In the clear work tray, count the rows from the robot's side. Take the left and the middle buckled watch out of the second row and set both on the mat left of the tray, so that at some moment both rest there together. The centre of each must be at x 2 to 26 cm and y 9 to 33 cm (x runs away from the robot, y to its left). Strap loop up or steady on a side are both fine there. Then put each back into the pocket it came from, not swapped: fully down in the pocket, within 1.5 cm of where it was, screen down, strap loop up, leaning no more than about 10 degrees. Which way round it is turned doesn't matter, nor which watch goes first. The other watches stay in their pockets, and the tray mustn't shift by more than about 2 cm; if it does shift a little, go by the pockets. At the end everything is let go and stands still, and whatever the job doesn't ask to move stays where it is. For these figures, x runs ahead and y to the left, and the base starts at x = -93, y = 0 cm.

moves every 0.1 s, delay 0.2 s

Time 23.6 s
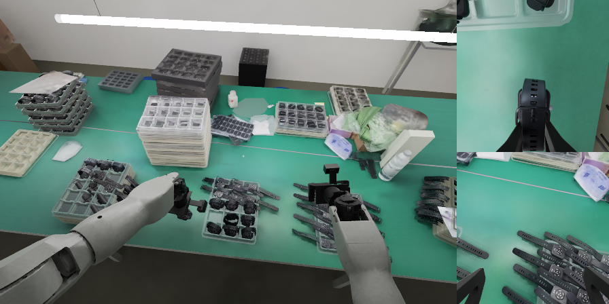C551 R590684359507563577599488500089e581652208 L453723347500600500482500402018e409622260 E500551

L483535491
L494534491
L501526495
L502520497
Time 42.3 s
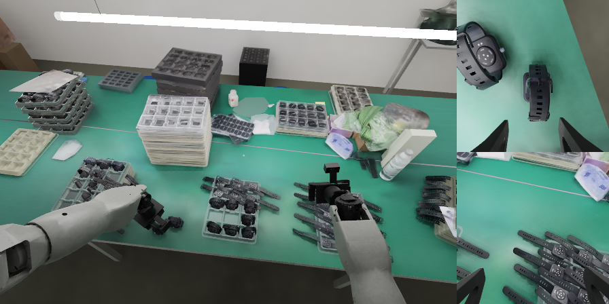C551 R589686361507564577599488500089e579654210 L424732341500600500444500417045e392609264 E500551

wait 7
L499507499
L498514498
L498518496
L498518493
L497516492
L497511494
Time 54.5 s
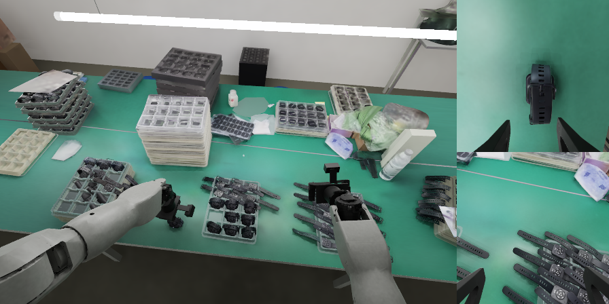C551 R589686361507564577599488500089e579654210 L441735348500600501480500402042e405621265 E500551

L503510496
L502504498500501500469
L500500499500500500469
L500499500500500500481
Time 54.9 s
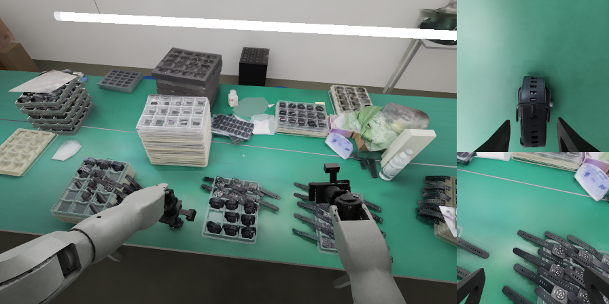C551 R589686361507564577599488500089e579654210 L442740347500600500479500402036e408623265 E500551

L500499500500500500492
L500498501500500500493
L500498501500500500493
hold
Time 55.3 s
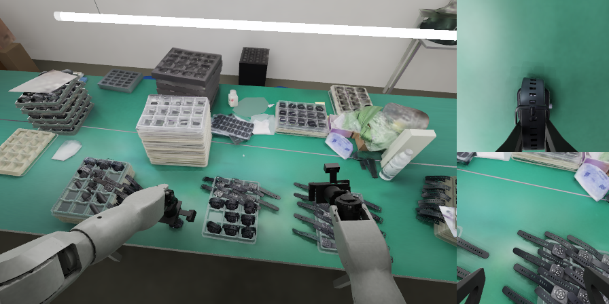C551 R589686361507564577599488500089e579654210 L442741346500600500479500402019e407623264 E500551

L500489500
L500479500
L499472500
L499469501
L500477503
L502487504
L502495500
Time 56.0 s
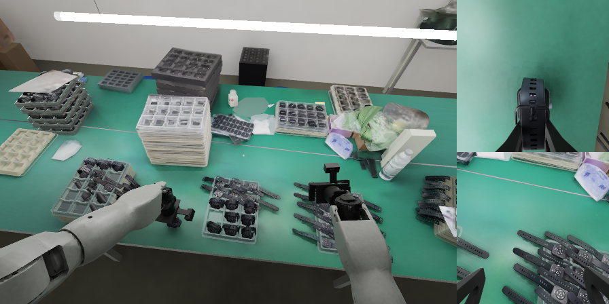C551 R589686361507564577599488500089e579654210 L441734345499600499479499402019e403620263 E500551

L504496499
L504496500
L505496500
L503496499
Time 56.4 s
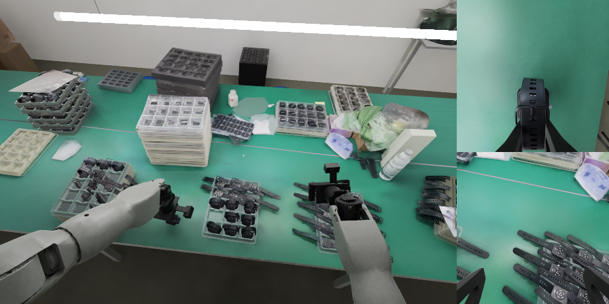C551 R589686361507564577599488500089e579654210 L441732347499600500479500402019e402619263 E500551

L502497499
L501498500
L499498500
hold
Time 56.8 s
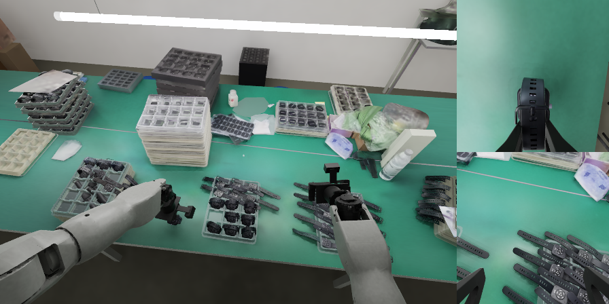C551 R589686361507564577599488500089e579654210 L442731346500600500478500402019e401619263 E500551

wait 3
L502485501
L505471502
L525469508
L542473517
L560485519502500499490
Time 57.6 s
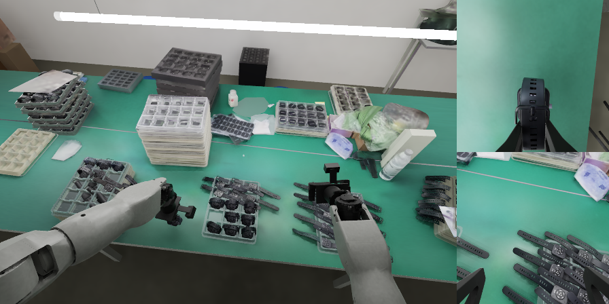C551 R589686361507564577599488500089e579654210 L443726345499600498479498402019e400618264 E500551

L572493517
L571498516501500498504
L566500515
L555502516
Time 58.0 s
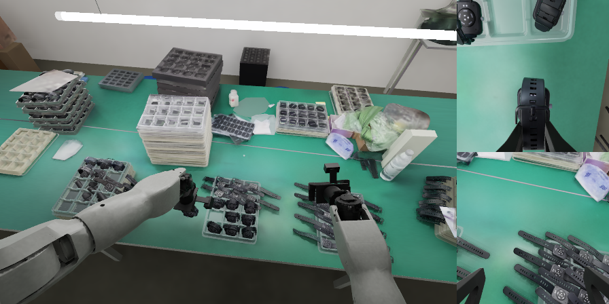C551 R589686361507564577599488500089e579654210 L464721351500600500480500402018e409619270 E500551

L551503515
L533515508
L518527502
L504530498e524513495
